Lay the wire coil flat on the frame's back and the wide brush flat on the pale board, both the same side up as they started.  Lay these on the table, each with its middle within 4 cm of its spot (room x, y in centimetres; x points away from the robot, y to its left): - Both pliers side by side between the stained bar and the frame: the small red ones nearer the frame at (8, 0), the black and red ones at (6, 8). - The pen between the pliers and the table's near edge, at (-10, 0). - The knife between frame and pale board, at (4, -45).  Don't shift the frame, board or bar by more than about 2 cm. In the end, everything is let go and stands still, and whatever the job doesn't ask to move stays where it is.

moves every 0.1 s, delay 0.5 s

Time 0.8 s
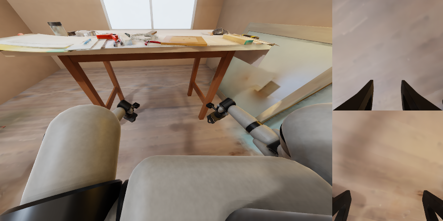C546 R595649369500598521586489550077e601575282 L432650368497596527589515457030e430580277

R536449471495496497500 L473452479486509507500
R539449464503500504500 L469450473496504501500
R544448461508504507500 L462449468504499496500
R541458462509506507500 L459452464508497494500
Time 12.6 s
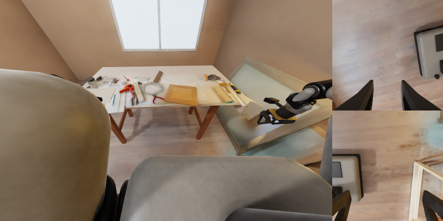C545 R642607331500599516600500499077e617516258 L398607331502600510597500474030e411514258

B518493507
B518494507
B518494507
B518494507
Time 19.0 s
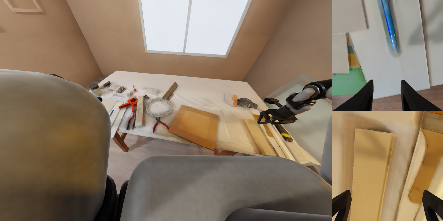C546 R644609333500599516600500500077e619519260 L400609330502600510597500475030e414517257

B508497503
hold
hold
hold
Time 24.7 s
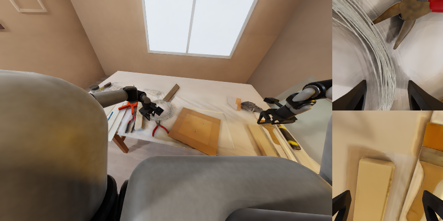C546 R646610332500599516600500500077e621519259 L478626354512599493447500415038e426542285

L501502497499500500492
L501494497
L500485497
L500476499
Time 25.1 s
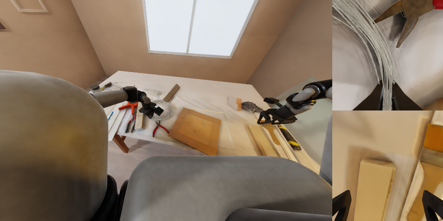C546 R646610332500599516600500500077e621519259 L478626354511599493447500415009e426542285

L498469503
L498474503
L499479504
L499486503
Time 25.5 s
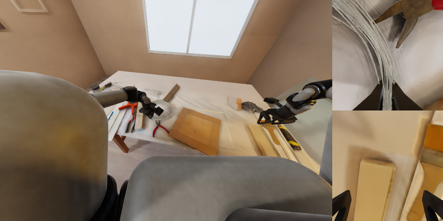C546 R646610332500599516600500500077e621519259 L478626353512599493447500416009e426541285

L499490503
L499492503
L499492502
L499492502
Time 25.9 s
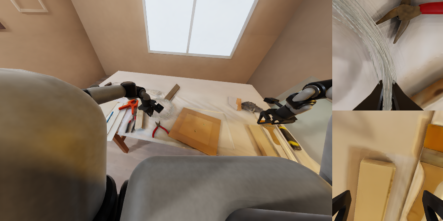C546 R646610332500599516600500500077e621519259 L478619352511599492446499416009e425538284

L500492503
L500494503
L500497501
hold
hold
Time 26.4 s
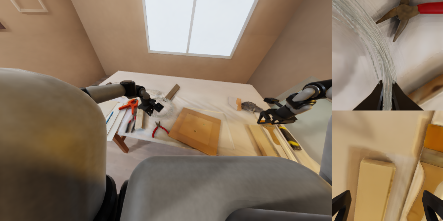C546 R646610332500599516600500500077e621519259 L478617352511599492446499416009e425537284

L509499495
L517499490500502500492
L533499480500504499492
L542502472500505500492
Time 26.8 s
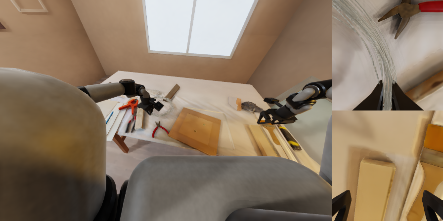C546 R646610332500599516600500500077e621519259 L478616353511599492447500415009e425536284

L555502467500507499492
L560500468502507499492
L562499468502507499492
L563499466502508499492
L560499468502508499492
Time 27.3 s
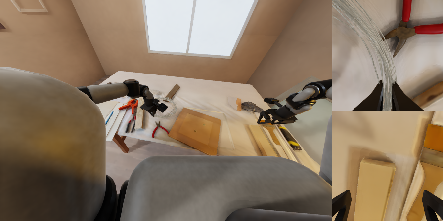C546 R646610332500599516600500500077e621519259 L486615347511599491446499416009e426536284

L559499467501508499492
L548503474501506499492
L538507478501506499492
L522513487500503500492
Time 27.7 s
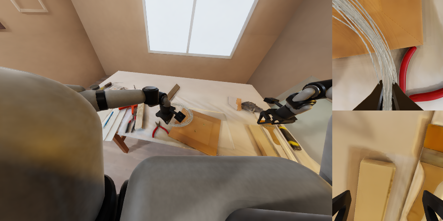C546 R646610332500599516600500500077e621519259 L509615333511599490439499421009e431539290

L512518493
L505517497
L504514498
L503509501
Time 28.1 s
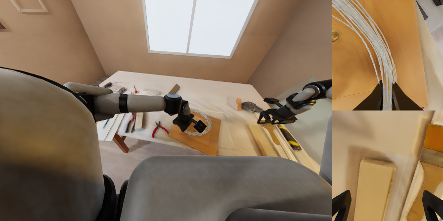C546 R646610332500599516600500500077e621519259 L530616321511599490432500426009e442544298

L503508500
L503505499502502499532
L503504499501502499532
L502503499501501499525
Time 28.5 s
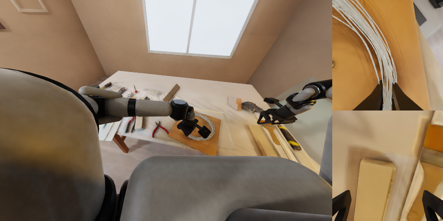C546 R646610332500599516600500500077e621519259 L534621318510599489432498427009e446548300

L502503498501501499506
L502503498
L501503499
L501502498
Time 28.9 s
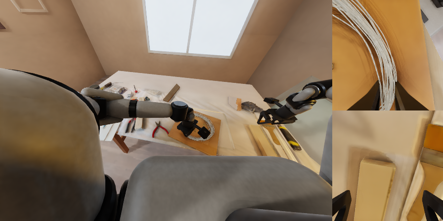C546 R646610332500599516600500500077e621519259 L534623319510599490432499427025e446549300

hold
hold
hold
hold
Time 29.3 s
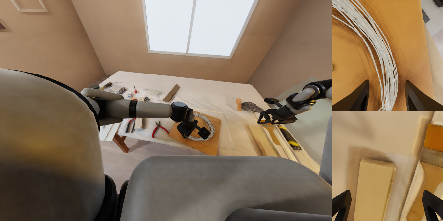C546 R646610332500599516600500500077e621519259 L534623319511599490431500427039e446549300

L501490499
L501480499
L496470501501501501500
L490465505501502503500
L478474508504505506540
L470484509506510507540
L453494511510516510536
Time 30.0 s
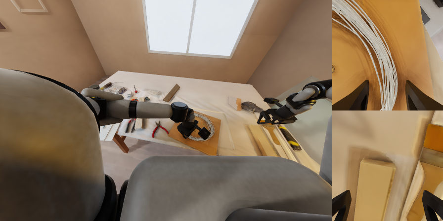C546 R646610332500599516600500500077e621519259 L534623318511599491431501428040e446549300

L441499514514520512517
L436500516517521511507
L437498518518521509500
L448497515514516506500
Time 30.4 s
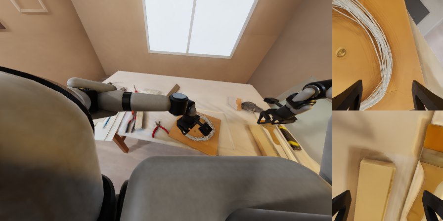C546 R646610332500599516600500500077e621519259 L532612319509599493427502432054e444542299

L460496513512512504500
L474496509509508503500e494480481
L482497504505505502500e498484487
L491494507504503501500
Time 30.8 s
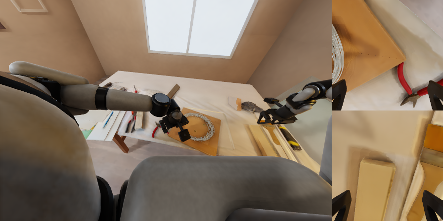C546 R646610332500599516600500500077e621519259 L509612323495599514408501461089e433528288

L494496506
L497497503
L498497502
L498498503
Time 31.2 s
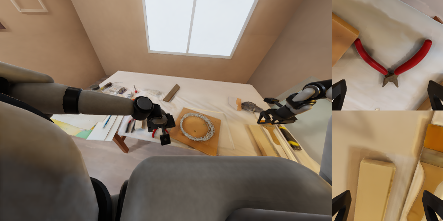C546 R646610332500599516600500500077e621519259 L496613326494596528403501476089e427520278

L498498503
L498498502
L499498501
L500498501
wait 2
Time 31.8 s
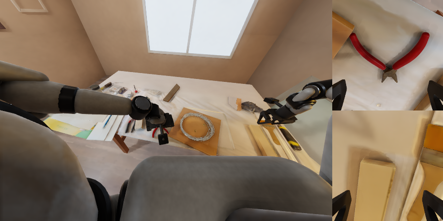C546 R646610332500599516600500500077e621519259 L494612327494595531402501479089e427518277

L499506504
L498514507
L499522508
L502526507
L502523503
L502518500
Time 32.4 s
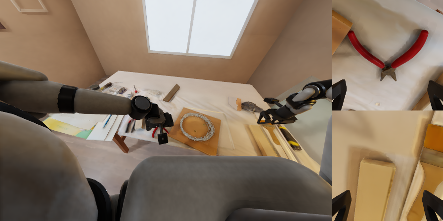C546 R646610332500599516600500500077e621519259 L494612328494595531402501479089e427518277

L502513499
L501511499
L501509498
L501507498
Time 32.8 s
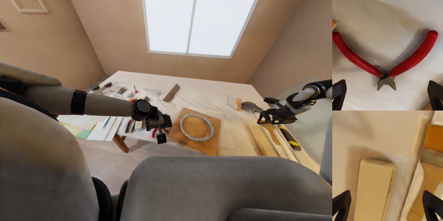C546 R646610332500599516600500500077e621519259 L492619331493595532402500479089e428522280

L502504499
L501502500
L501502499
L501502499
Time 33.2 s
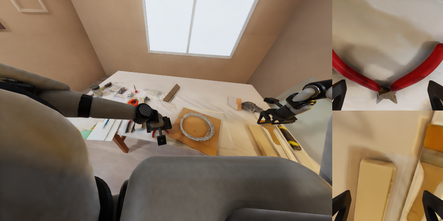C546 R646610332500599516600500500076e621519259 L492624332493595532402500479089e429525282

L501502499
hold
hold
L501501499500500500460
L501501499500500500460
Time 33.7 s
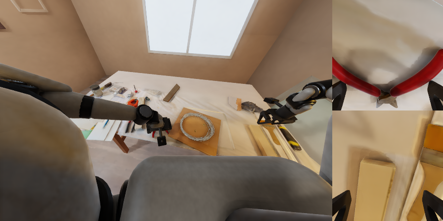C546 R646610332500599516600500500076e621519259 L492625332493595531402500479089e429526283

L499499498500500500460
L499498498500500500460
L499499498499500500461
L500499499499500500469
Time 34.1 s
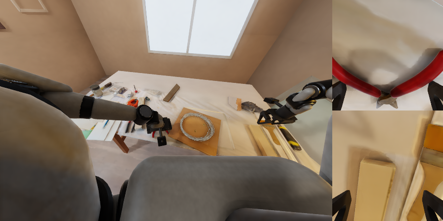C546 R646610332500599516600500500076e621519259 L492626332494595532402500479089e429526283

L500499499500500500469
L501498500500500500469
L500492499
L500485499
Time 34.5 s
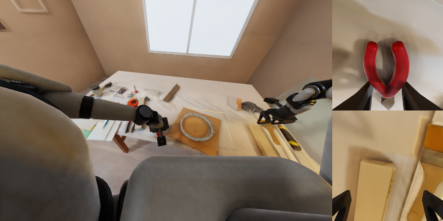C546 R646610332500599516600500500076e621519259 L492626332493595532402500479032e429526283

L500479500
L498478502
L497480504
L498484503
L498491502
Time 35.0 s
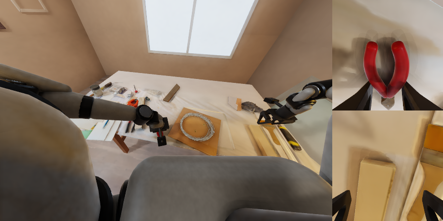C546 R646610332500599516600500500076e621519259 L493625331494595531402501479032e429525282

L499494503
L499496502
L499496502
L499496502
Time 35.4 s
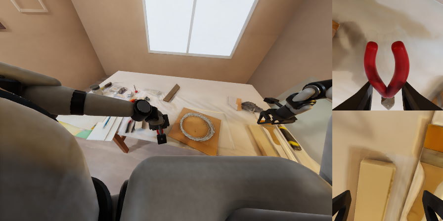C546 R646610332500599516600500500076e621519259 L493619331494595531402501479032e428522280

L499496502
L499497502
L499498500
hold
hold
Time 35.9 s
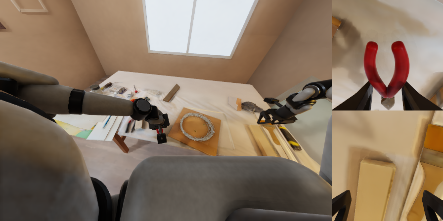C546 R646610332500599516600500500076e621519259 L493617331494595531402501479032e428521279

hold
hold
L504499509500502500490
L508499517500504500490
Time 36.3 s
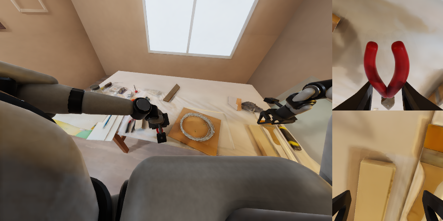C546 R646610332500599516600500500076e621519259 L492617331494595532402500479032e428521279

L516500533501508499490
L523502540500511499490
L530502549500513498490
L535501552499515498490
L533503547499513498490
L530504539500512498490
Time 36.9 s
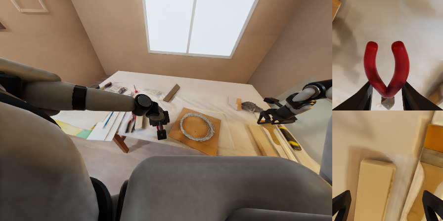C546 R646610332500599516600500500076e621519259 L493616337494594532402499483032e430521282

L523511527500510499490
L518516520499507499490
L513520510499504499490
L509519505500503498490
